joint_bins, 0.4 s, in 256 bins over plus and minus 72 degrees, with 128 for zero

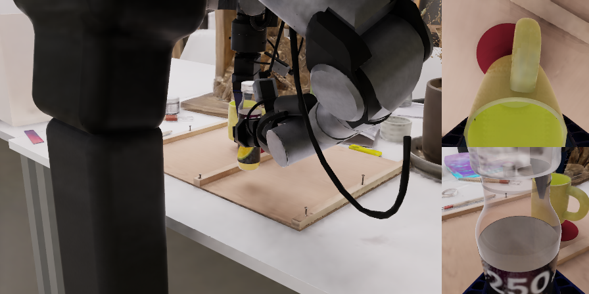R joints -17 -59 62 -107 -16 -17 -74, 289 -26 130, 42 88 -20, 90 -43 0, 49. L joints -71 34 -56 -64 67 86 109, 453 143 110, 0 -1 -100, -87 -49 0, 77. Camera -487 -740 466, 66 68 -33, 72 -69 1

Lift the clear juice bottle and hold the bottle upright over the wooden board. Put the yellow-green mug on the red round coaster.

121 135 122 141 123 130 133 17 122 114 124 154 128 120 158 88
